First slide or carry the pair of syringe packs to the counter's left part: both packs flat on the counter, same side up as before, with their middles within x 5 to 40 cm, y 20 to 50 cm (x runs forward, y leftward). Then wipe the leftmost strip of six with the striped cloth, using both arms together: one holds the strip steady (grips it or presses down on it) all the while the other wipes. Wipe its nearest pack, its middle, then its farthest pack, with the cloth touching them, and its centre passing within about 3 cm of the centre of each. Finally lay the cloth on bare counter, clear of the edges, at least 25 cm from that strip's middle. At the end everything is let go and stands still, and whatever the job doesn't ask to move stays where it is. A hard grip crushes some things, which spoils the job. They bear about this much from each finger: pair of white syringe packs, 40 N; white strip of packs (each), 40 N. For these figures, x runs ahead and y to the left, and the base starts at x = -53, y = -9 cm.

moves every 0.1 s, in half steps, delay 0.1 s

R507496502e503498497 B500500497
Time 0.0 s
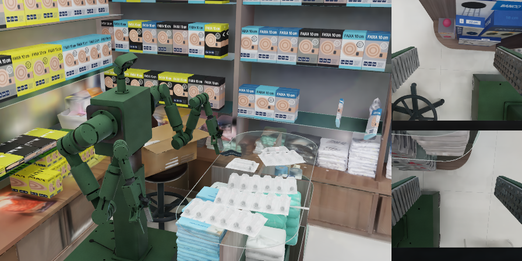C520 R449741604526596492471500404086e402726610 L536739802528595491471499404086e483723825 E500537

R523488507503498495500e512492492
R543476515505496490500e520486485
R558464523506496487500e534478474
R569452532508494485500e542470469
R574442541510494484500e548462465
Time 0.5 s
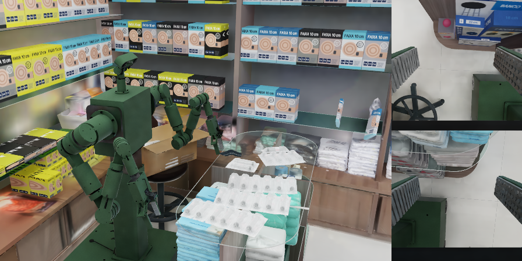C520 R464732611537593500476509403086e409720604 L536739801528595490471499404086e483723825 E500537

R573434550514492485500e550454460
R563428557515492487500e551446458
R552426563515494489500e549440458
R540426565518492492500e546438460
R523428564518492496500e542434461
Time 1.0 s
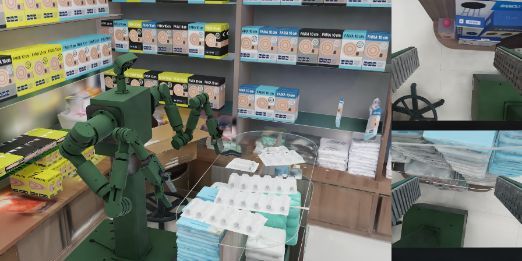C520 R477714627546587516485526405086e421707595 L536739801528595490471499404086e483723825 E500537

R511432564517496501500e539432464
R500436559518496503500e532434468
R492444551516496503500e524440471
R485454543513498506500e519446475
R483462533509498508500e515454482
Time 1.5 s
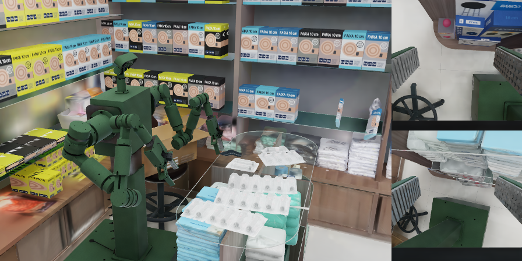C520 R476698644542585532487541410086e429692587 L536739801528595490471499404086e483723825 E500537

R487472523508500504500e510466486
R492484513e504482492
R497494503e503492497
hold
hold
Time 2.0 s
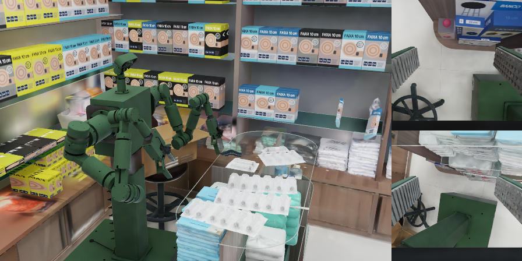C520 R474694647540585535486543411086e429685583 L536739801528595490471499404086e483723825 E500537

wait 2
Re487486479
Re473470456
Re466466454
Re463464458
Re450454449
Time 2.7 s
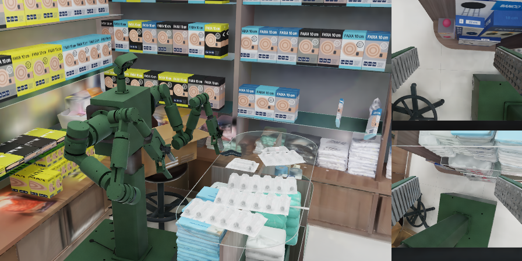C520 R474694647541584535487543411086e425681577 L536739801529595490471499404086e482722825 E500537

Re451450453
Re450450456
R500506500e446450457 L500504500
R500510500e444450459 L500506500
R498510501e446450463 L498508501
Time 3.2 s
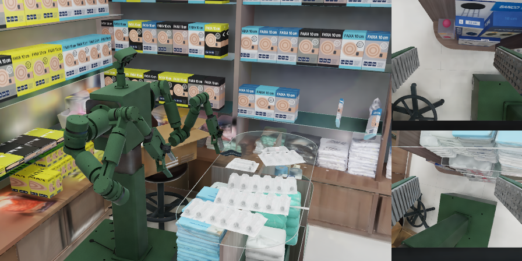C520 R475692647540585535486543411086e415669569 L536738801528595490471499404086e477717828 E500537

R497510499e449448466 L498510501
R498512501e450448468 L500510500
R498514501e451448472 L500512500
R497514499e451446474 L499512503
R498514501e455446477 L498512501
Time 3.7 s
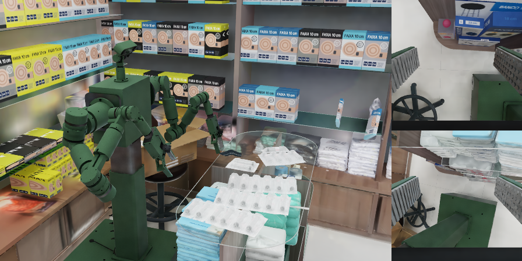C520 R475692647540585535486543411086e407658563 L536737801528595490471499404086e470712832 E500537

R498514501e458446480 L500512500
R497514499e458444482 L501514502
R497514499e461444483 L499514503
R496516501e463444485 L498514501
R496516501e466442486 L498516501
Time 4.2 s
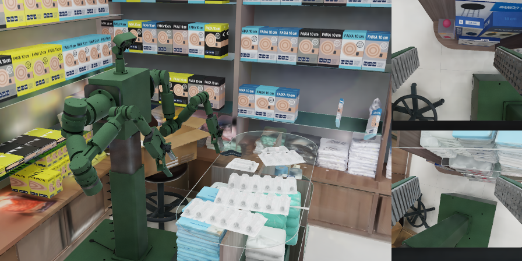C520 R475692647540585535486543411086e400647560 L536737801528595490471499404086e464705835 E500537

R497516499e469440489 L498516501
R496516501e472440490 L498516501
R496516501e474440492 L499516503
R496518501e477440493 L499518503
R496518501e481442494 L498518501
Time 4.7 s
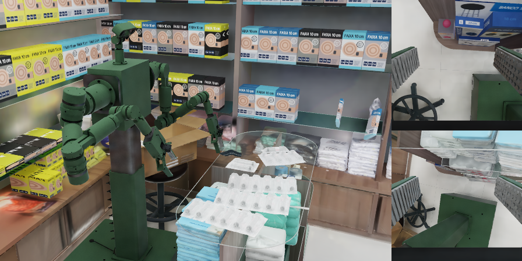C520 R475692647540585535486543411086e395633559 L536737801528595490471499404086e456695837 E500537

R494518502e484442495 L498518501
R494520502e486444496 L498520501
R496520501e491444497 L499522503
R494520502e493446498 L499522503
R494520502e496448499 L498520501
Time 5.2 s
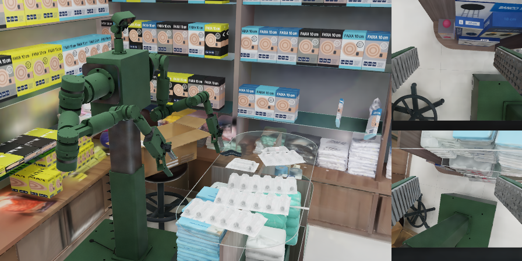C520 R475691647541585535486543411086e393621558 L536737801528595490471499404086e451684839 E500537

R494520502e500458500 L498520501
R494520502 L498522501
R496522501 L498524501
R499522503 L500522500
R498518501 L500516500
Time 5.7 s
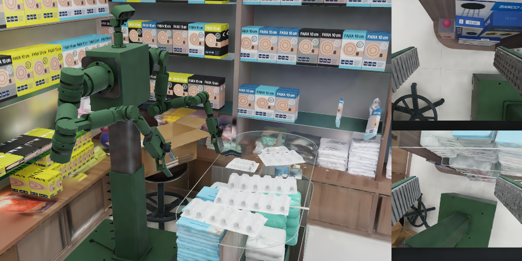C520 R474693647540585535486543411086e392615558 L536738801528595490471499404086e448678840 E500537

R498512501 L500510500
R500506500 L500506500
L500504500
hold
hold
